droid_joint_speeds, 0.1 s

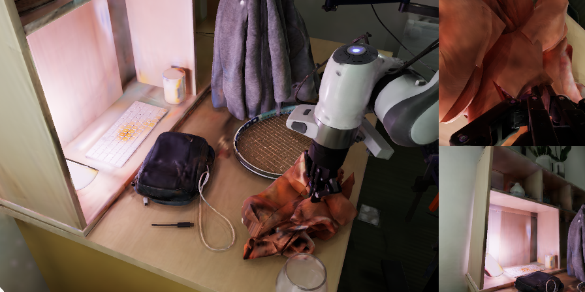R joints 8 11 3 -141 -3 155 -5, 482 97 102, 5 1 -100, -31 95 -1, 9. Camera 648 722 761, 5 -76 -65, -100 -7 0

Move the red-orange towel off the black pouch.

[0.00, 0.00, 0.00, 0.00, 0.00, 0.00, 0.00, 1.00]
